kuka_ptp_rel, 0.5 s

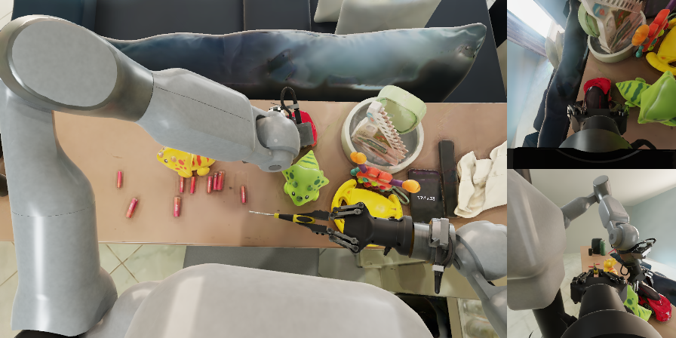R joints 24 -21 -77 133 65 8 -57, 224 -95 210, 7 97 -23, 100 -7 0, 15. L joints 121 87 -76 -108 -121 33 -30, 461 -52 46, 46 -13 -88, -86 -33 -40, 89. Camera 115 -18 892, 28 3 -96, 13 -99 0

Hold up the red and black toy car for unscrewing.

R: GRIP(0.0)
L: PTP_REL {A1 -0.44, A2 -0.01, A3 -0.14, A4 -0.16, A5 -0.33, A6 0.06, A7 -0.21}
L: GRIP(47.4)
